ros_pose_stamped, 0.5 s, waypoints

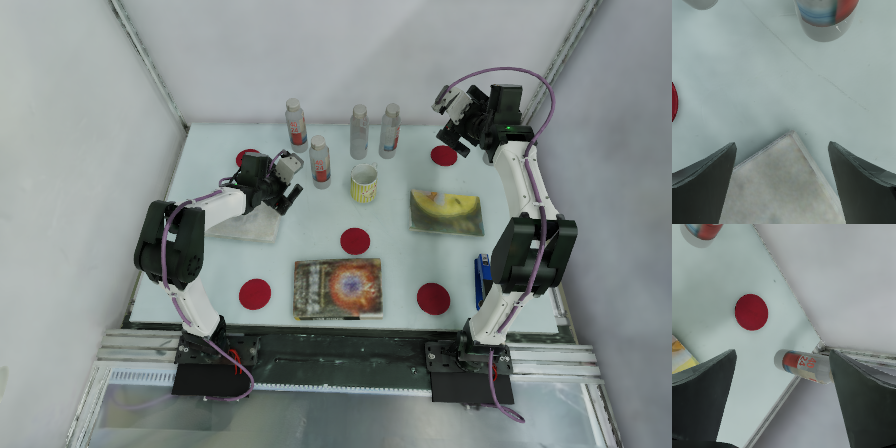R 523 -303 256, 80 29 -53, 60 -53 60, 87. L 442 191 65, 66 -32 -68, -62 -75 -25, 85. Camera -175 -24 950, 50 5 -86, 4 -100 -3
right_pose: {position: {x: 0.5225, y: -0.3031, z: 0.2563}, orientation: {x: 0.738, y: 0.472, z: 0.470, w: 0.108}}
right_gripper: {position: 0.0866}
left_pose: {position: {x: 0.4419, y: 0.1914, z: 0.0652}, orientation: {x: 0.846, y: -0.355, z: 0.398, w: 0.022}}
left_gripper: {position: 0.0851}

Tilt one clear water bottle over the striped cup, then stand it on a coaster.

right_pose: {position: {x: 0.5226, y: -0.3031, z: 0.2564}, orientation: {x: 0.738, y: 0.472, z: 0.470, w: 0.108}}
right_gripper: {position: 0.0870}
left_pose: {position: {x: 0.4468, y: 0.1724, z: 0.1024}, orientation: {x: 0.834, y: -0.313, z: 0.453, w: 0.031}}
left_gripper: {position: 0.0860}
